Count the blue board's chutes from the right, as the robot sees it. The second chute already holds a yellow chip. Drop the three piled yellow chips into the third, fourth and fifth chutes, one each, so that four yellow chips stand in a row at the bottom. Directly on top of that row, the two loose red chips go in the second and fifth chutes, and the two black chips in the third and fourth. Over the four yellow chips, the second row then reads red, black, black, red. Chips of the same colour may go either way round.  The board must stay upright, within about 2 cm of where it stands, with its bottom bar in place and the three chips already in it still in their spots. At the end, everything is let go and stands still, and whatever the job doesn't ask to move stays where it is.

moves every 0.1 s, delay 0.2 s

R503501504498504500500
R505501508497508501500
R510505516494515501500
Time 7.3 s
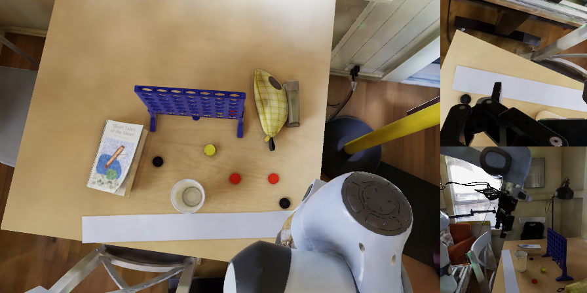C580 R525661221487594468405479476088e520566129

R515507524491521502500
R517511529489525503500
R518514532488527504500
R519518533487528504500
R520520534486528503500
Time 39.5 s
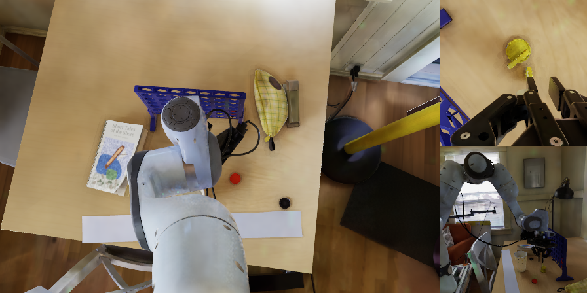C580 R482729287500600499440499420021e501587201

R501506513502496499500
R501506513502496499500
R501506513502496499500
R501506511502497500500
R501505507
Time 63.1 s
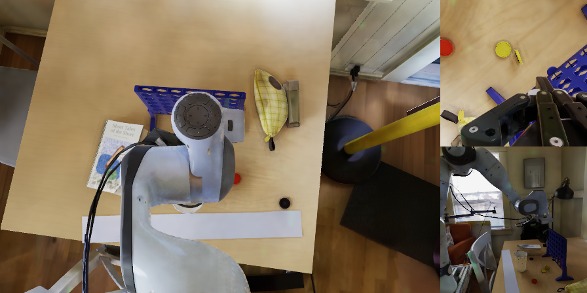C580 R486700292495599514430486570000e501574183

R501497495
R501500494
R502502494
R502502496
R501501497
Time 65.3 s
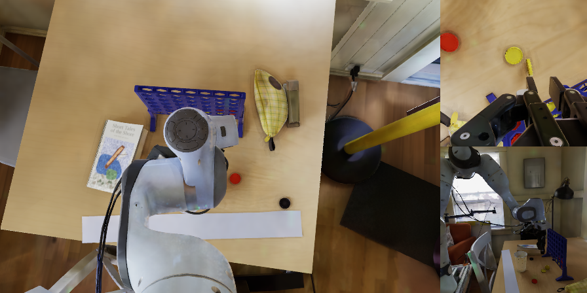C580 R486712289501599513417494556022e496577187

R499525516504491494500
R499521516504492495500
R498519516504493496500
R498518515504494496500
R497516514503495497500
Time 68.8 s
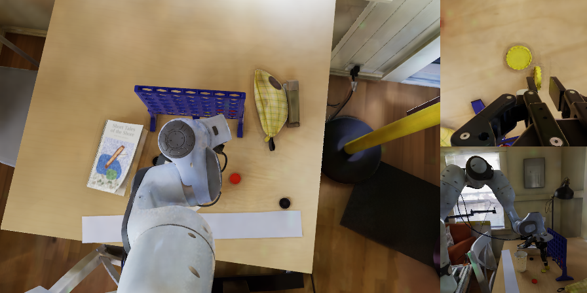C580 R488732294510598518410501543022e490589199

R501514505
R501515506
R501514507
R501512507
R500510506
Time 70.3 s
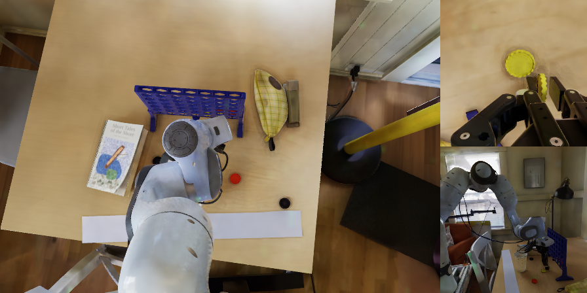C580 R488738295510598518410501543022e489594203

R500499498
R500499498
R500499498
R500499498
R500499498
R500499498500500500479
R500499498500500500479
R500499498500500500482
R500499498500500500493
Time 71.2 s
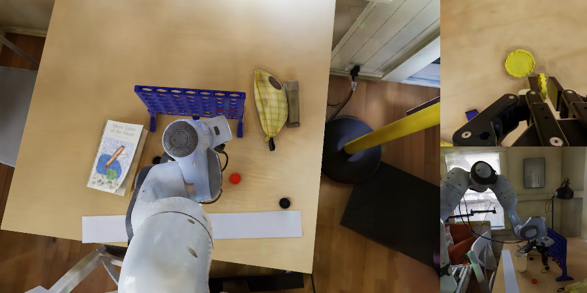C580 R488738295509598518409501543013e489594203

R500499498500500500495
R500499498500500500495
R500499499500500500495
R500499499
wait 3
R500491498500502501495
R500483496500505501495
R499473493499512502495
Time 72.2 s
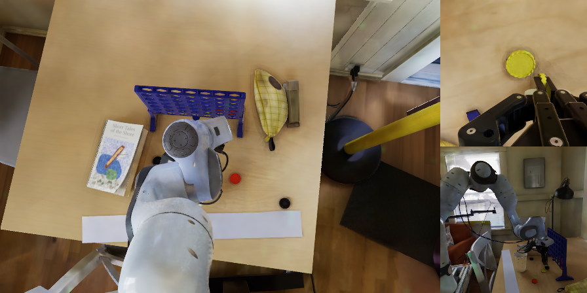C580 R488738295509598518410501543006e489593202

R500465491498520503495
R500459488496525503495
R499456486495527504495
R498450486495528504495
R498447486495529504495
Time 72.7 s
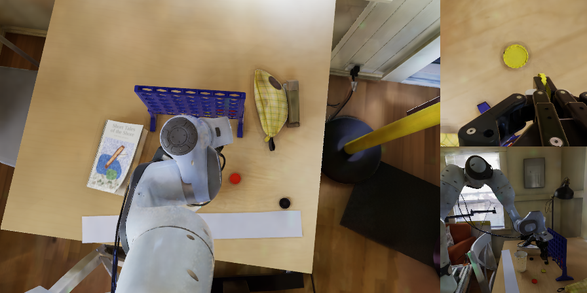C580 R488728294508598517418497557006e490587197

R498439487496528503495
R497433488496526503495
R497429492496522502495
R497426496496520501495
R498426505497520500495
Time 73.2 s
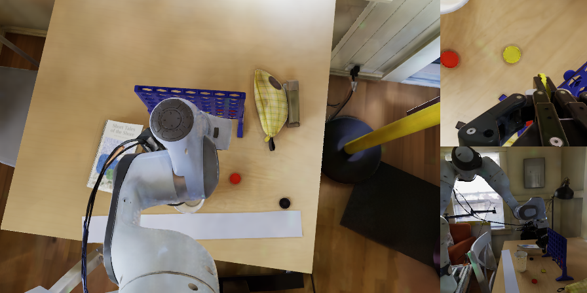C580 R485707291506599511441495581006e493578186

R498427511497521500495
R498435520497524499495
R498443527496526499495
R499458535496528498495
R498473538496527499495
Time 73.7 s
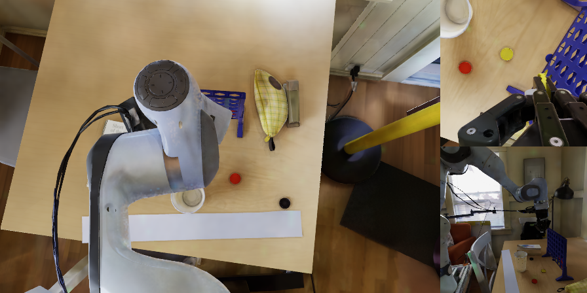C580 R482681292501600507463494593006e499572178

R499487535496522498495
R501500534496519498495
R502506532496518498495
R502507529496516498495
R502506526496514498495
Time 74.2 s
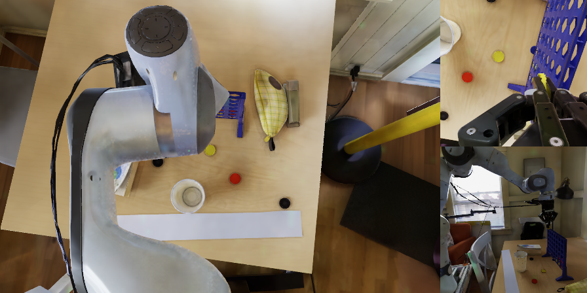C580 R481671302498600503490496599006e497575183

R501504522497512497495
R500503520497510497495
R500504517497508497495
R500505516498507498495
R501506516498507498495
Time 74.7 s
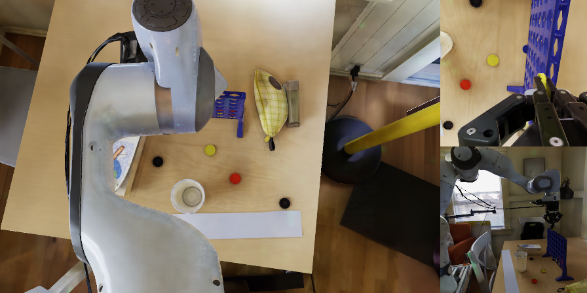C580 R482673308498600502501498600006e494579189

R501505514498506498495
R500503511498505498495
R500502508498504498495
R499501506497504498495
R499501505497503498495
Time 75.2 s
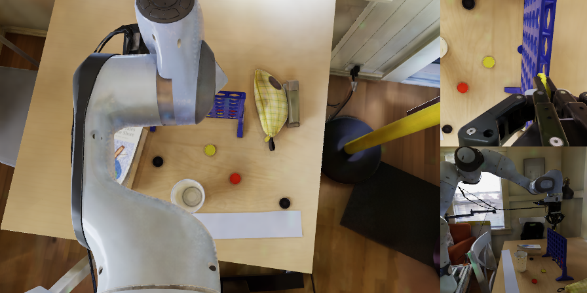C580 R482674311498600502505498600006e492582192

R499501506498503498495
R499501507499502498495
R499500506
R499499504
R500498502
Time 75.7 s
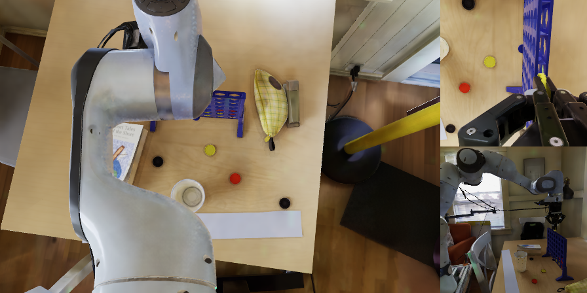C580 R482675312499600500507500600006e492583193

R501498500
R501498499
R501499498
R501499498
R500499498
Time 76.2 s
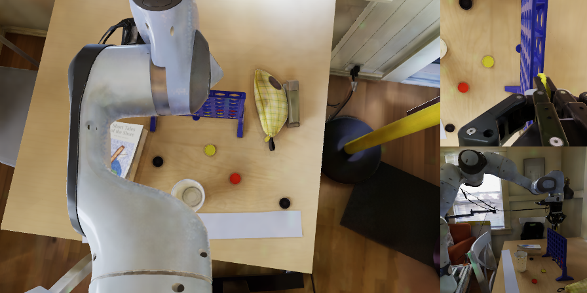C580 R482674313500600500508500600006e491584194

R500499498
R500500498
R500500498
R500500498
R499503497
R498505497
R498506497
R498507497
R498508498
R498510498
R498512499
R497510500
R497508502
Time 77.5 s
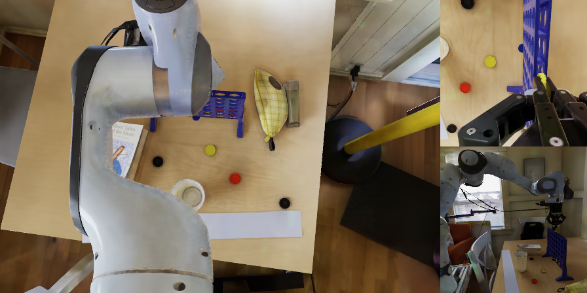C580 R482676312500600499508501600006e491584194

R497507503
R497506504
R497506504
R497506504
R497505503
R498505502
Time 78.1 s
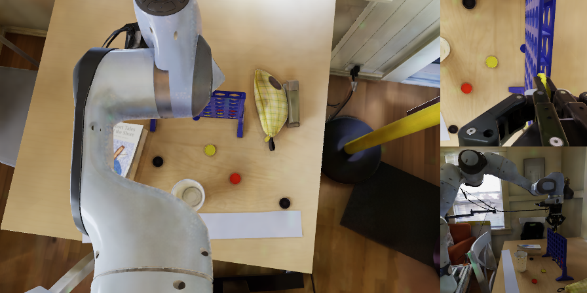C580 R482677311500600499508502600006e491584194

R499505501
R499505500
R499505500
R499505500
R499505499
R499505499
R499505499
R499505499
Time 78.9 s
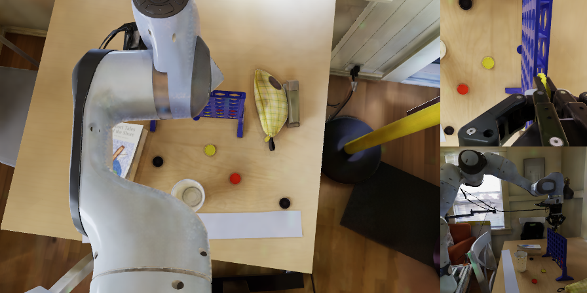C580 R481677312500600500507500600006e491585194

R499505499
R499500499
R499495499
R499494500
R500494500
R500495500
R500496500
R500498500
R500500500
R500503500
R500505500
R500505500
R500502500
R501498501
R501496500
R501496500
R501496500
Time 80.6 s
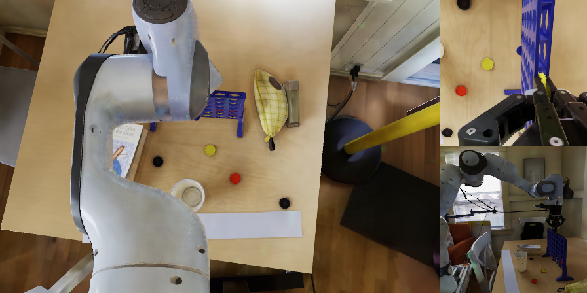C580 R481679312500600501507499600006e490585194

R501496500
R501496500
R501496500
R501496500
R500497499
R500498499
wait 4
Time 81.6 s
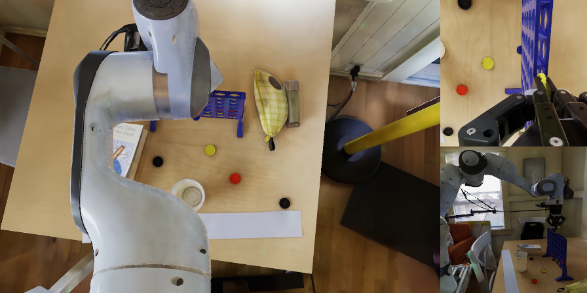C580 R481678312500600500507500600006e491585195

R500500500500500500540
R500500500500500500540
R500500500500500500540
R500500500500500500530
R500500500500500500520
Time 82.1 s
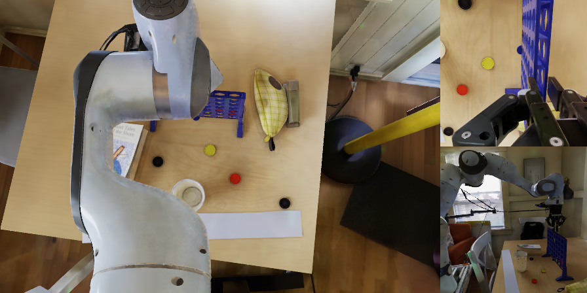C580 R481678312500600500507500600023e491585195

R500500500500500500511
hold
hold
hold
hold
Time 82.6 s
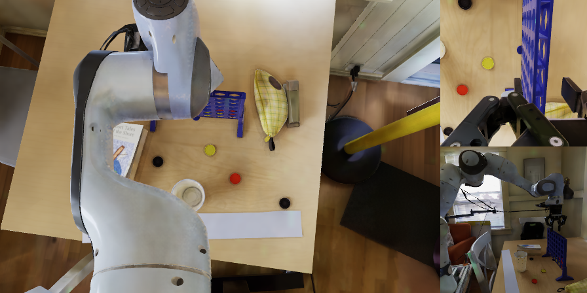C580 R481678312500600500507500600049e491584194

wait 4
R500496493500501502500
R500493486501502504500
R502492472503506511500
R505493458505509517500
R505496461505508516500
R509506457505507516500
R511516456506507517500
R513523458506507516500
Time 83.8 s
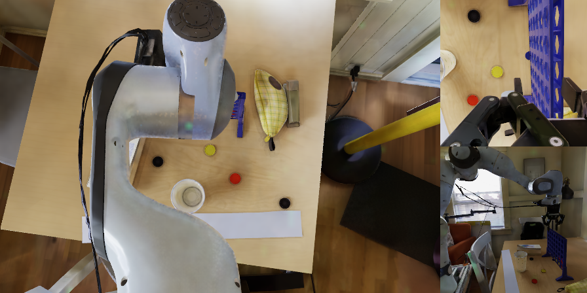C580 R483675305487599503514499599049e497578187

R517531461506507514500
R518534464505507513500
R519537467505506511500
R519541471505506509500
R520543475505506508500
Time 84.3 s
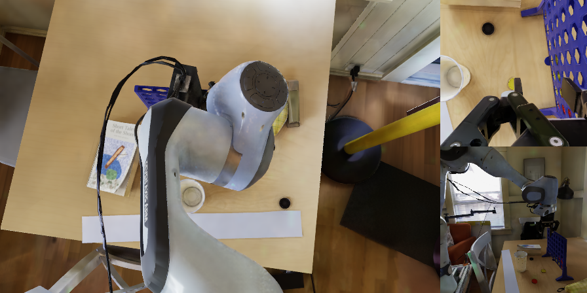C580 R488684293468594509522498598049e505571179

R520545478505505506500
R520547482504506506500
R520550486504506507500
R521553489504507507500
R521556492504508508500
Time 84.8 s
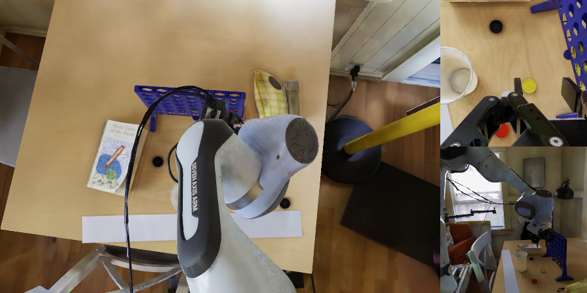C580 R492699283454587515528498596049e507572181

R520557494504509510500
R518553495503508510500
R515548496503507511500
R512541498502507510500
R510534501502506509500
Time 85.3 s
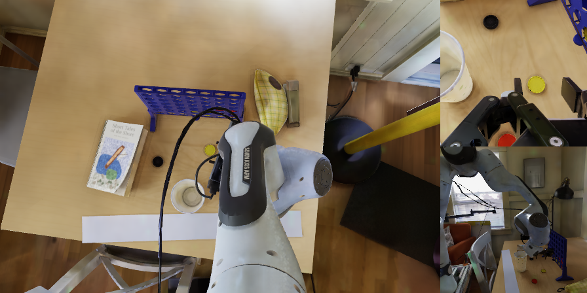C580 R496715281443578524536497593049e506577189

R508529502502505507500
R508526503501505505500
R508521501500504503500
R507519501499503501500
R507518500499502501500
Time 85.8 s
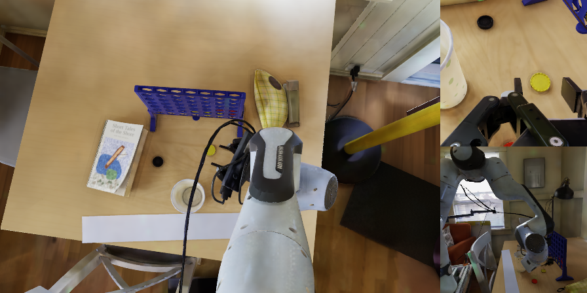C580 R497723281435569531542499591049e508583198

R506519500499502501500
R507520500499503501500
R508521499
R509519498
R509516498
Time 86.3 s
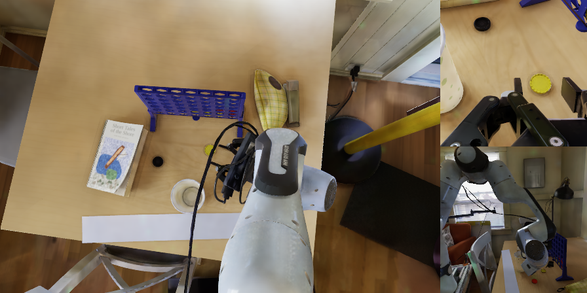C580 R496726282432566533544500590049e508586201

R509513498
R508511498
R508510497
R508511497
R508510497
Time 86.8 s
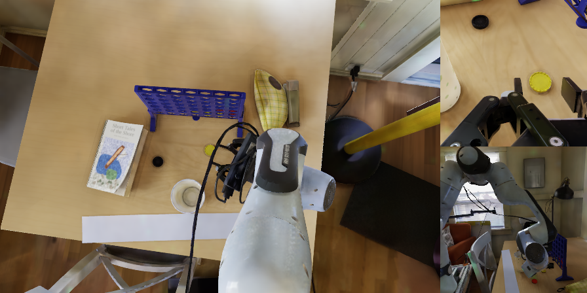C580 R496728283432566533544500590049e508587202

R507508498
R505505499
R503502500
R502500501
R502499501
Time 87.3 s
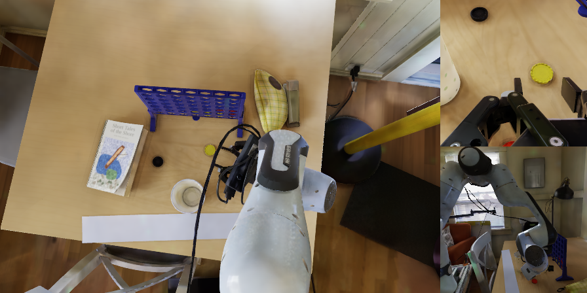C580 R498731282433566533545501589049e508588204

hold
hold
hold
hold
R499499499
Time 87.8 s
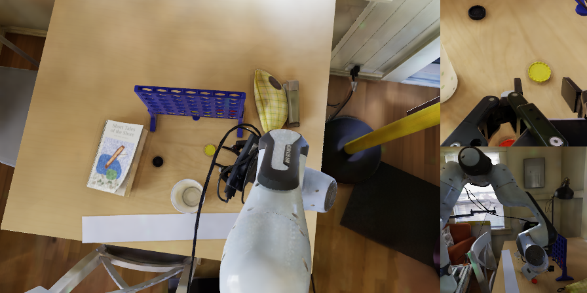C580 R498731282434567533545501589049e508588204

R499499499
R499499499
R499499499
R499499499
hold
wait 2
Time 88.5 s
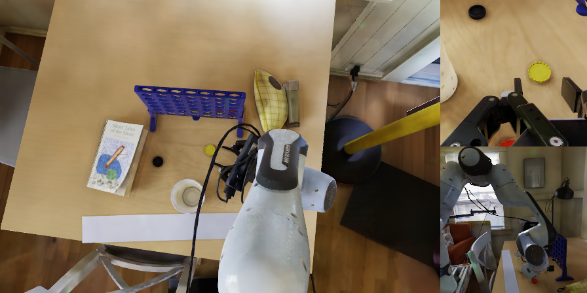C580 R498731282434567533545500589049e508588204

R494505504
R490511509
R487514512
R486518513
R487520512
R489519511
R491518510
R492516510
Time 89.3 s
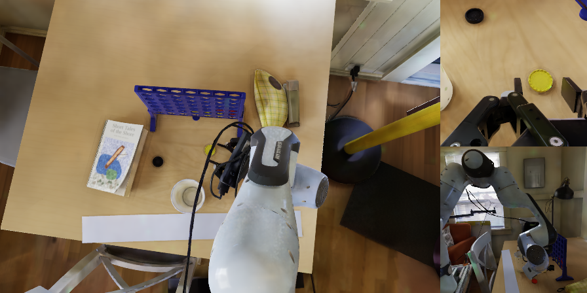C580 R494733284434567533545500589049e506590205

R494513509
R494512508
R493512508
R492513507
R493512506
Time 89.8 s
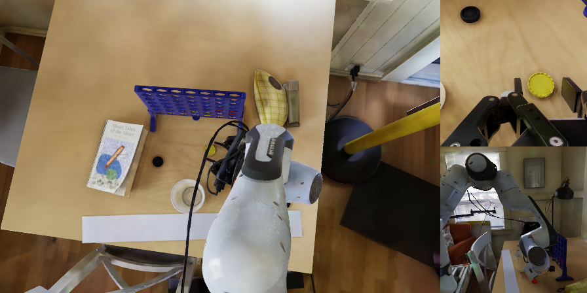C580 R492736286434567533545500589049e505593207

R495511505
R497509504
R498508504
R498506504
R499504503
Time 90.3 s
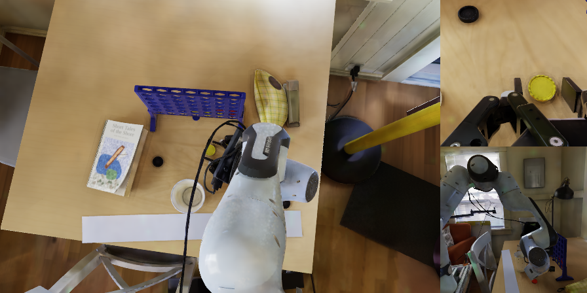C580 R491738287434567533545500589049e504594208

R500502502
R502500501
R502499500
R502499500
hold
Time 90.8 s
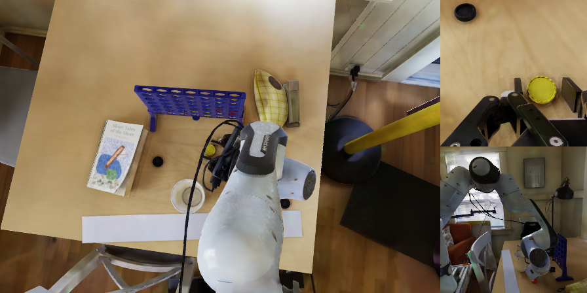C580 R490739288434567533545500589049e504596209

hold
R499499499
R499499499
R499499499
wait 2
R499499499501499501460
R499499499501499501460
R499499498500500501460
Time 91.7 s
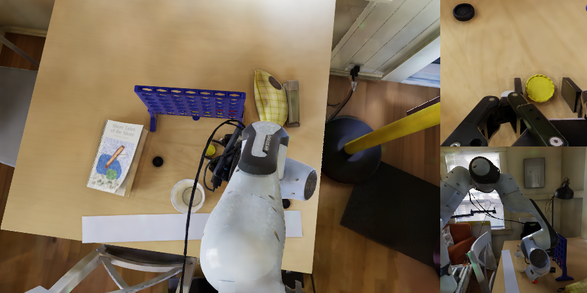C580 R491739288434567533546500589047e504596210

R500500497500500500466
R500500497500500500471
R500500497500500500471
R500500497500500500471
R500500497
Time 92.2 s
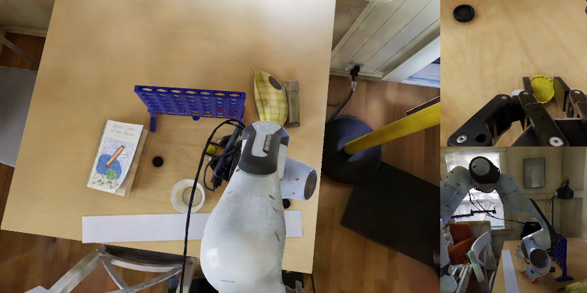C580 R490739288434567533545500589030e504596209

R500500497
R500500497
R500500498
R500495497501498498490
R500489497502496497490
R499483497505492491490
R499477497507487486490
R497472498509484482490
R496469498509483481490
R497468498510483480490
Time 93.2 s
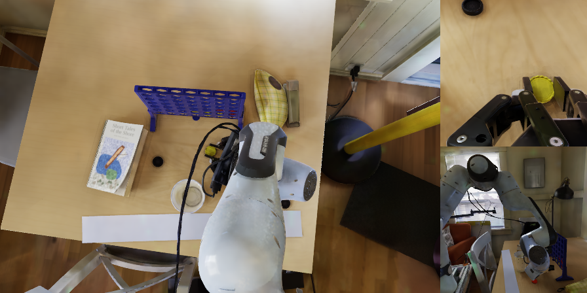C580 R490736287437571531535490593030e503592206

R498468497510482480490
R499468497510482480490
R499468498511482480490
R499466499511483480490
R498465499511483480490
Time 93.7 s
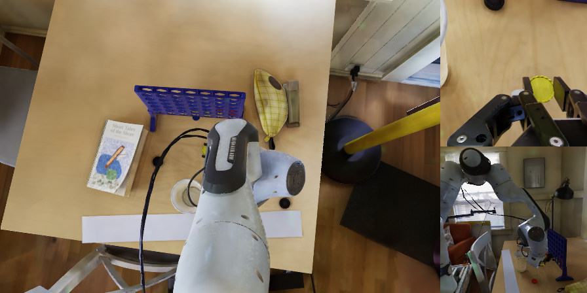C580 R488727286448581528509473596030e500584198

R497461500511483480490
R496459501511482481490
R494453502511482481490
R493449503512483481490
R490440505512484482490
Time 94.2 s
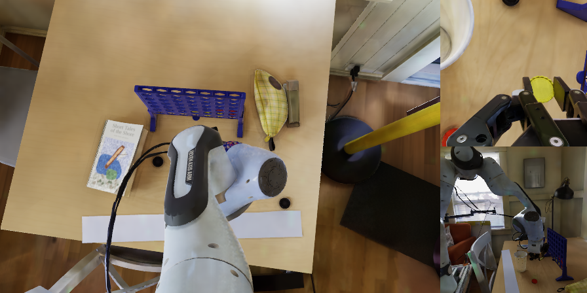C580 R487718285461588528482463591030e499578189

R486433506512484483490
R483429509511485483490
R482429511512485484490
R482436513512486484490
R484444514512486484490
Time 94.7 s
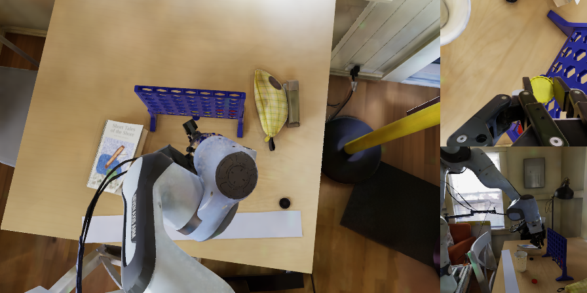C580 R482698288476592532451460577030e502571177

R486454515512486484490
R488460517512486484490
R489466519513486485490
R489469522513485485490
R490472526513485484490
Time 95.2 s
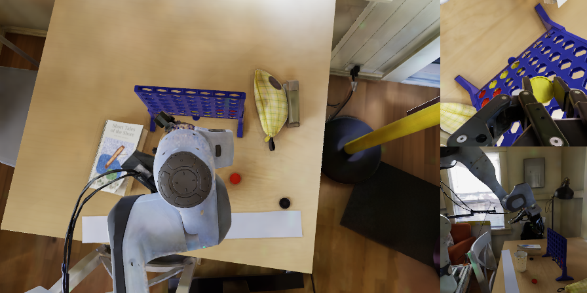C580 R477682291489591540426466558030e508567168

R491473528513485484490
R491476531513485483490
R492480533513485483490
R493485535513485483490
R493489537514485483490
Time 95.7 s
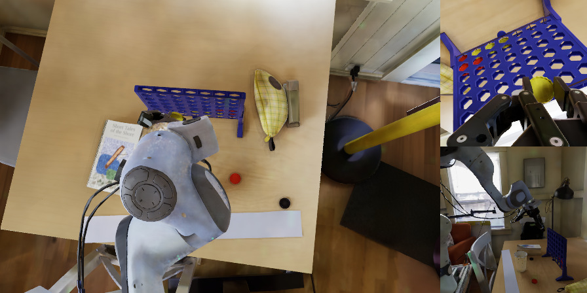C580 R474675296498586550409477535030e509567168

R494492531511490488490
R495494530510491489490
R495493529510491489490
R495493529510491489490
R495492526508493492490
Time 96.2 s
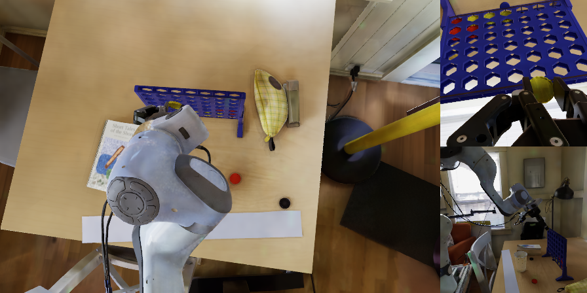C580 R474674302503581559402491517030e505568171

R494493525507496495490
R494493524506498497490
R495493524506498498490
R495493524505498498490
R495493522505499498490
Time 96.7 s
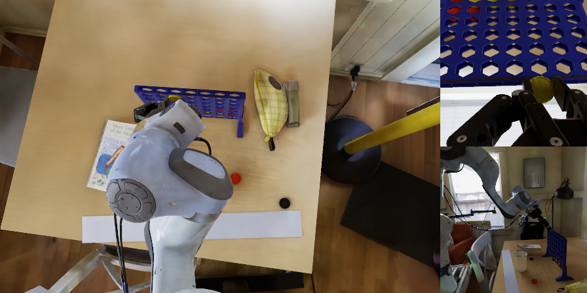C580 R474675306505577563400499509030e502570174

R496492520505499499490
R496491518504499499490
R496490516504499499490
R496490516504500499490
R496490515504500500490
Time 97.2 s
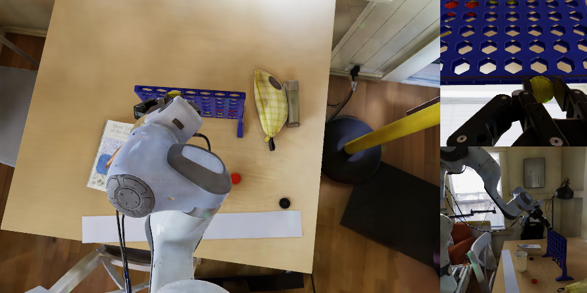C580 R474676308505577564400500508030e500571175

R497492513503500500490
R498496508
R498498504
hold
hold
